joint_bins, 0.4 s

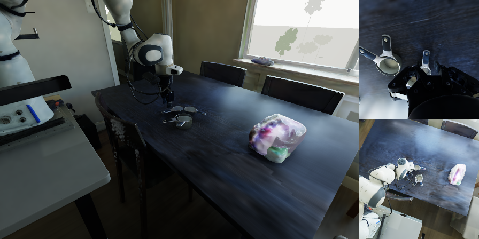R joints -20 38 5 -119 -10 158 4, 561 -137 68, 2 -2 -100, 19 98 -1, 50. Camera 51 -855 482, 55 66 -50, 77 -64 -1

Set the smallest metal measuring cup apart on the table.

130 129 127 129 128 128 129 146
